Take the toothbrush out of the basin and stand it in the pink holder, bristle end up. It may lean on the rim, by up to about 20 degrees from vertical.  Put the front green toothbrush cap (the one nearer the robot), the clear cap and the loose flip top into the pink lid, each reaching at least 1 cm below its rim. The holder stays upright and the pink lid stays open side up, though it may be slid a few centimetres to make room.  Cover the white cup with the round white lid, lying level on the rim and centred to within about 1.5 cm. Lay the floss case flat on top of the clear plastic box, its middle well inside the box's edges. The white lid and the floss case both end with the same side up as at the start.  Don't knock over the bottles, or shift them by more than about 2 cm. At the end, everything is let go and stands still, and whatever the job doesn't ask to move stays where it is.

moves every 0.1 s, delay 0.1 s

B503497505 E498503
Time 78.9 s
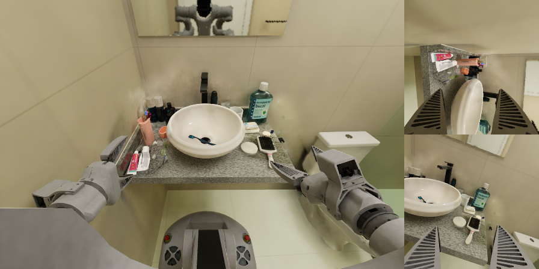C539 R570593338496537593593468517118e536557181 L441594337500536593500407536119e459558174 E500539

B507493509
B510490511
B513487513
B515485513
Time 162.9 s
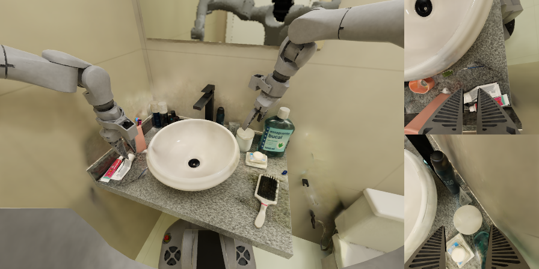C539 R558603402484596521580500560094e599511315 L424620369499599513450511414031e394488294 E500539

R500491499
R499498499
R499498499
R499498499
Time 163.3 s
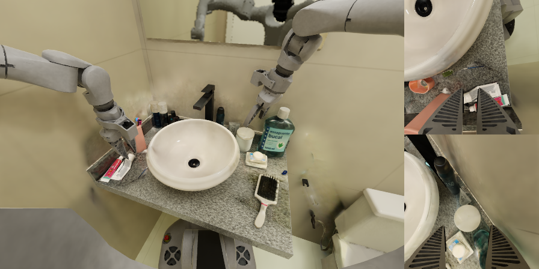C539 R558601402484596521580500560094e600509314 L424620369499599513450511414031e394488294 E500539

R499498499
hold
hold
hold
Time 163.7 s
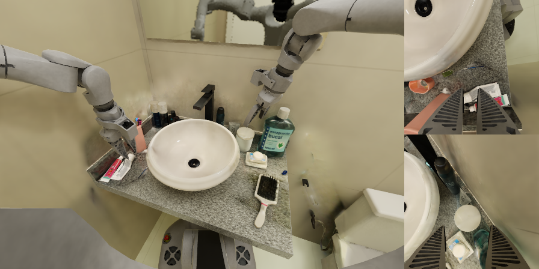C539 R558601402484596521580500560094e600509314 L424620369499599513450511414031e394488294 E500539

hold
hold
hold
hold
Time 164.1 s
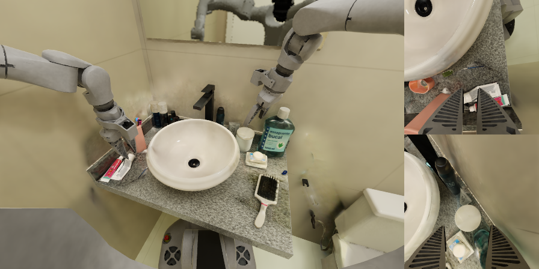C539 R558601402483596521580501560094e600509314 L424620369499599513450511414031e394488294 E500539

hold
hold
hold
hold
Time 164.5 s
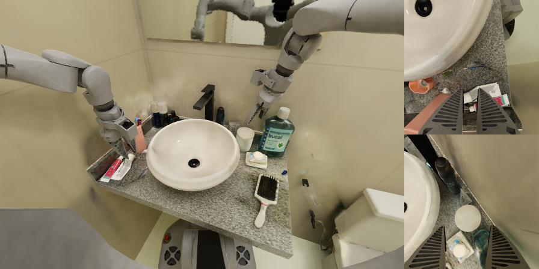C539 R558601402483596521580501560094e600509314 L424620369499599513450511414031e394488294 E500539

done
